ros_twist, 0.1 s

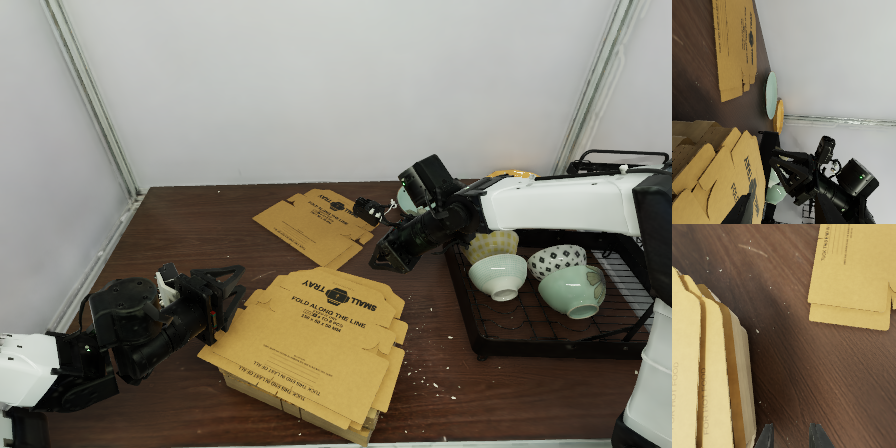R 341 -83 117, 29 56 -77, 84 -54 -8, 23. L 244 150 171, 82 -54 -17, 13 -11 98, 40. Camera -191 -15 654, 76 1 -65, 0 -100 -2

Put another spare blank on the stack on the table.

right_twist: {linear: {x: 0.001, y: -0.001, z: -0.005}, angular: {x: 0.00, y: 0.00, z: 0.00}}
right_gripper: {position: 0.023}
left_twist: {linear: {x: -0.280, y: -0.057, z: 0.054}, angular: {x: -0.34, y: -0.10, z: -0.10}}
left_gripper: {position: 0.040}
